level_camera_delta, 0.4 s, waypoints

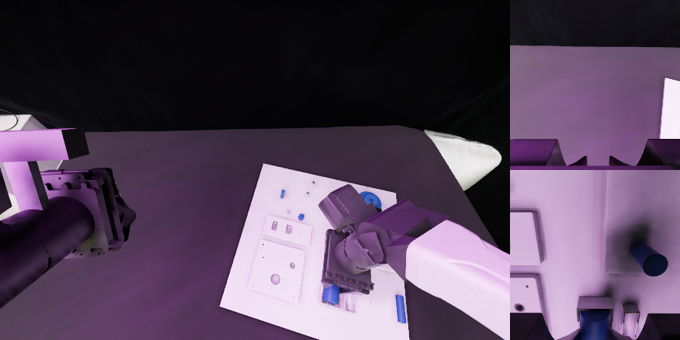R 162 508 37, 0 100 0, 96 0 -27, 29. L -205 315 116, -4 67 74, 100 0 5, 25. Camera 547, 0 84 54, 100 0 0

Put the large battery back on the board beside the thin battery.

R502464501512500506471 L500500500500500500499
